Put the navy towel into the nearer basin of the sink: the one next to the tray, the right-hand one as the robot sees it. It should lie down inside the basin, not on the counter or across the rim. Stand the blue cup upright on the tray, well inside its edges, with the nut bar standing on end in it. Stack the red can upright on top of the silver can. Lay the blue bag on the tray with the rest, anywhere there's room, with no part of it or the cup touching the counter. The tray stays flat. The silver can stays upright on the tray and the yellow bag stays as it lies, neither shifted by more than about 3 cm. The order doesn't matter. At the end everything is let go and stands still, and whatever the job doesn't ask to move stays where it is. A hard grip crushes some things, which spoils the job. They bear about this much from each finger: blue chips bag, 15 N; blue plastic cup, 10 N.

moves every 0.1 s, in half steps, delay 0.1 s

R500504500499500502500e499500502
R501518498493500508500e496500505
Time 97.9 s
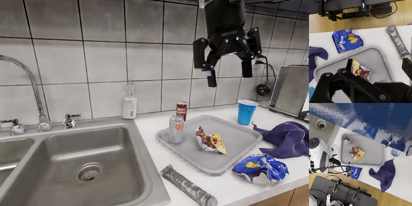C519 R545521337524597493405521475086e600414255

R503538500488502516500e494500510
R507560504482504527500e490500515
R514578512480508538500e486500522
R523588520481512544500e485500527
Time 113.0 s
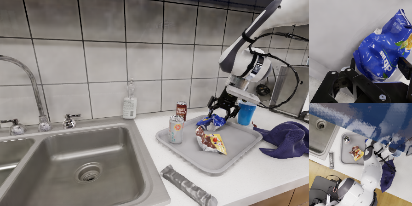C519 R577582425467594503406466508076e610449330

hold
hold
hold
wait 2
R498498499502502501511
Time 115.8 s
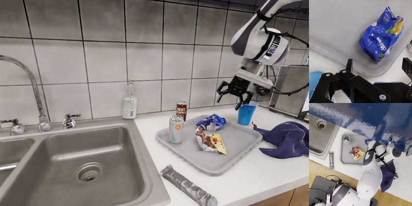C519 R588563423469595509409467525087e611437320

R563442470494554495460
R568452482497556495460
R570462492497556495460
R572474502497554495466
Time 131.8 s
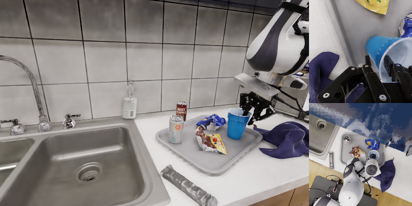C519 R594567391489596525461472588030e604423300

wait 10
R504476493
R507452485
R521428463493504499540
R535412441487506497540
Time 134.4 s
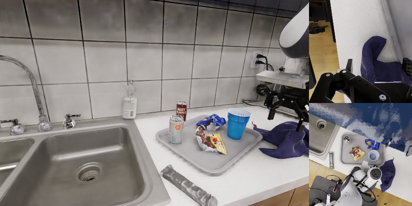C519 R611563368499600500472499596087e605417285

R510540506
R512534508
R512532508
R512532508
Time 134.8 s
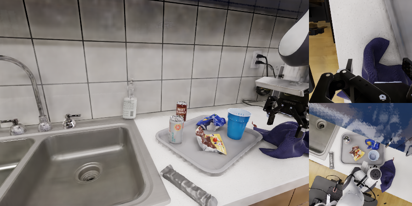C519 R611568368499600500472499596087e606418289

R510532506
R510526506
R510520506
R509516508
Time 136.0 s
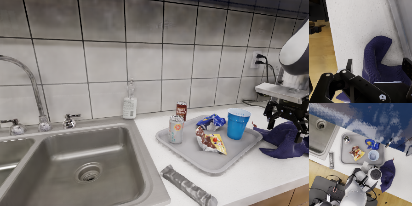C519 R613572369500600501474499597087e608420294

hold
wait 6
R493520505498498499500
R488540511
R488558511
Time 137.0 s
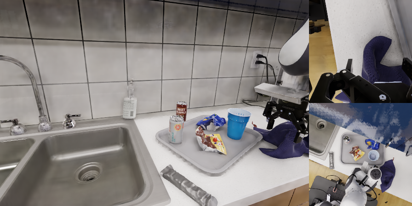C519 R612573369500600500473500596087e608420295

R491566511
R498564509
R501546508
R501536508
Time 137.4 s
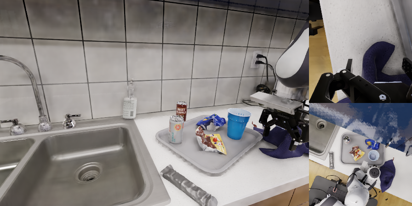C519 R611581369501600500473501596087e609424302

R501530508
R499526507
R500526506
R500524506
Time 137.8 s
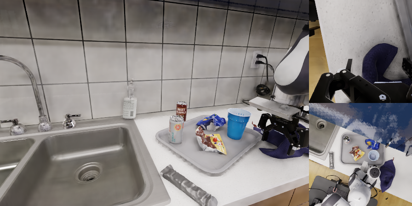C519 R611585369500600499473501596087e609426306

R500524506
R500524506
R500518506
R499514504
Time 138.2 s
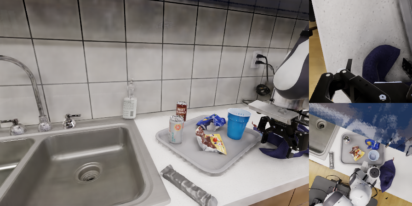C519 R611588369500600499473501596087e609428309

R499508504
R499504504
R499502504
R499502504
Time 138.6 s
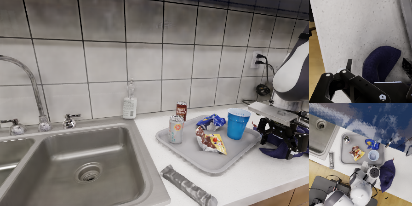C519 R611589370500600499473501596087e610429310

R500502503
hold
hold
hold
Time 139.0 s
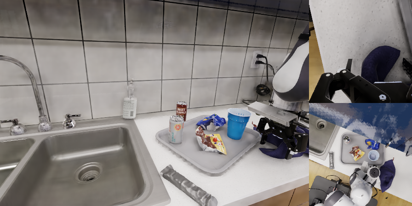C519 R611589370500600500473500596087e610429310

hold
hold
R500500500500498500460
R500500500500498500460
R500500500500500500460
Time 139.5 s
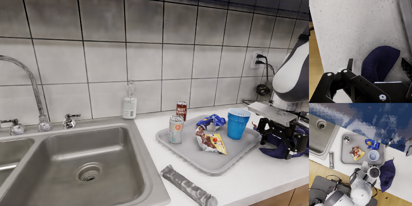C519 R611589370500600500473500596079e610429310

R500500500500500500460
R500500500500500500460
R498500499499500502460
R500500497499500502460
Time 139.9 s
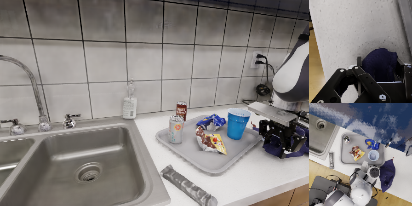C519 R611589370500600500473500596057e610429310

R500500497499500502460
R500500497
R500500497
R500500497
R500500497
R500500497
R500500497
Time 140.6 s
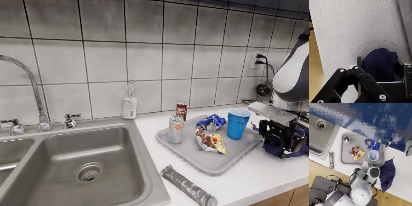C519 R611589370500600500473500596057e610429310

R500500497
R500500497
R500500497
R500474497
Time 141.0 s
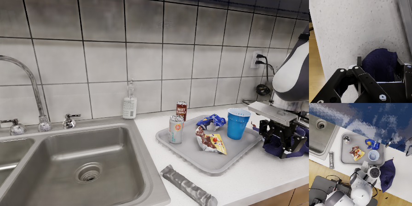C519 R611589370500600500473500596057e610429310

R500448497
R500402494
R501360496
R501328493
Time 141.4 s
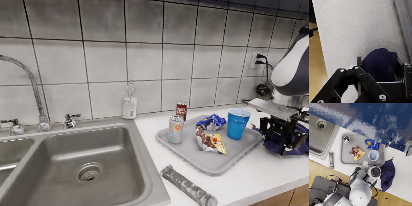C519 R611584370499600498473502596057e609426305

R502314486
R501360480
R501364477505500497490
R501364474
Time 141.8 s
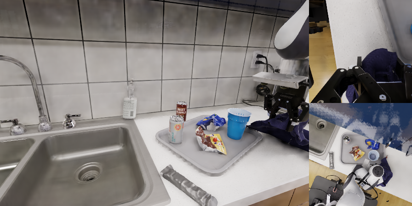C519 R611562371499600498473501596057e606417287

R498350477
R499334480
R476332476504498498490
R454340471506494500490
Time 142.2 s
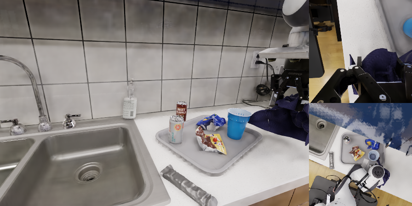C519 R610542369499600497472502596057e602414270

R431380467506488500490
R418418464506482500490
R412448464504478498490
R435470471504482498490
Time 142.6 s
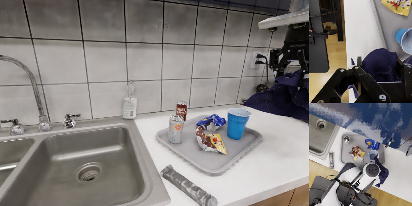C519 R600524364499600498466501594057e598414255

R435484471504484498490
R432492468503484500490
R419494465504482501490
R435492471504486501490
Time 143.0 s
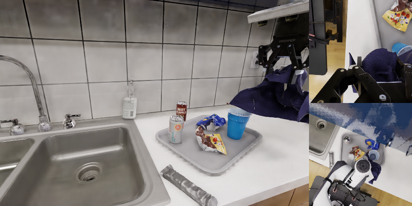C519 R589523360500600498457502590057e597415250

R434492470506484500490
R430492468506484500490
R419492465506482500490
R435492471506486500490
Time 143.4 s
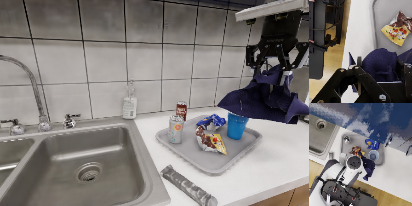C519 R577523356500600498448502586057e596415247

R435492471506486500490
R433492471504486501490
R420492468504484501490
R436492474504488501490
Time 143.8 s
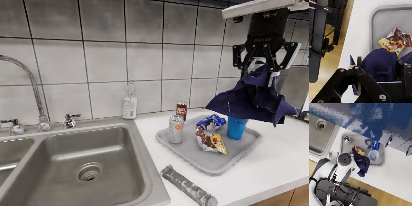C519 R566524352500600498441502581057e596416245

R431492475506488500490
R427494477506486500490
R416494475506484500490
R429492484504488501490
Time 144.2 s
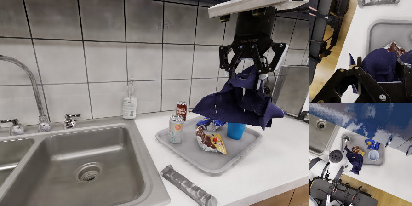C519 R556524347501600498433502575057e596416244

R424496487504490501490
R418500488504490501490
R405504487503488503490
R419502493505490504490
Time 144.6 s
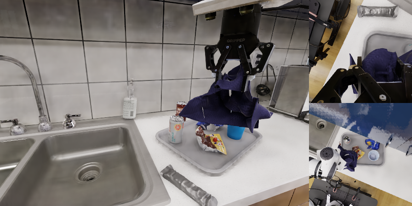C519 R546525342502600498427503568057e595416244

R415504495505490504490
R412508495505490504490
R402510492505488504490
R416508496505492504490
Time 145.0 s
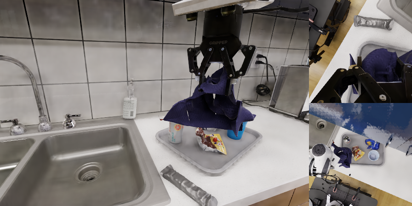C519 R535527339502600498421503561056e594416247

R413510497505490504490
R410512497506488502490
R400514496506486502490
R418512501506490502490
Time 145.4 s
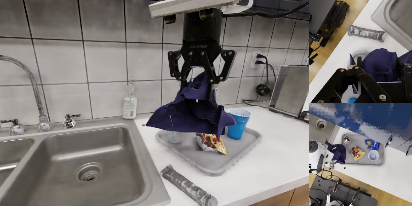C519 R523529336501600497416502554056e592415253

R415514501506490502490
R412516501506488502490
R401520499506486502490
R416516502506490502490
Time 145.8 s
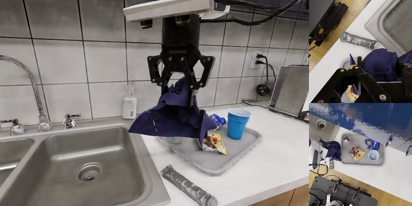C519 R512532333501600497411502546056e590415260

R412520501506490502490
R407522501506488502490
R396526498505486504490
R411522500503490505490
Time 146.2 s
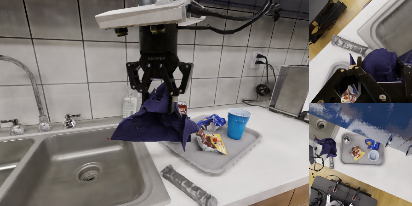C519 R502535331502600499408503538056e587416270

R408524497503490505490
R403524499503488505490
R393528495505486504490
R409524495503490505490
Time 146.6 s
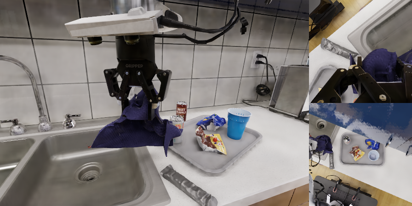C519 R491539329502600499405502530056e584418281

R409530495502490504490
R406536499503488503490
R401542499503486503490
R416538499503490503490
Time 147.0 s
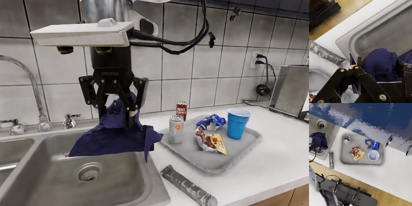C519 R479543326501600499402501521056e579423292

R422548502503492500490
R425558507504492501490
R423568507506490500490
R435558505506494500490
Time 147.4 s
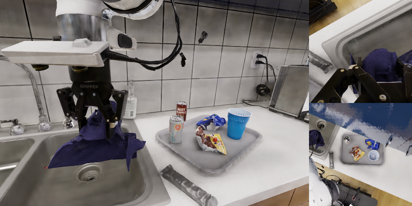C519 R469549325500600498401500513056e573429300

R440566509
R444574513
R443584517507504501490
R449572514506504502490
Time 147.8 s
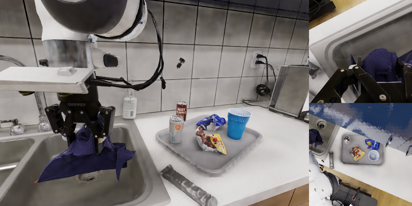C519 R463558325501600497400501510056e566437306

R453578515506504502490
R456584517507504504490
R457594519507504504490
R463578516507504504490
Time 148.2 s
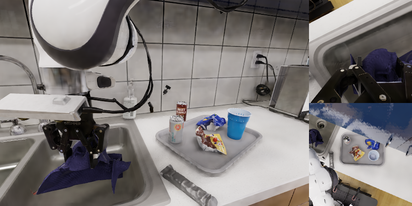C519 R459569326502600496400502510056e559445309

R463582516507504504490
R462586517510504503490
R460594519510504503490
R464580517510504503490
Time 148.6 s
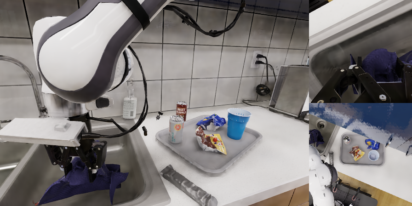C519 R456581327502600496401502510056e554452312

R463582516507502504490
R463586518509502505490
R462592520510502503490
R466582515510502503490
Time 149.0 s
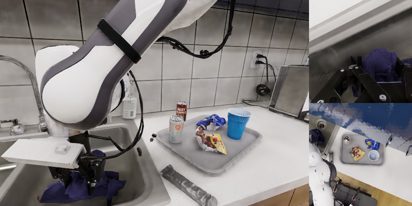C519 R454592329501600496401502511056e550461313

R467576514509502502490
R468566512509502502490
R471558515510500503490
R473552513510500503490
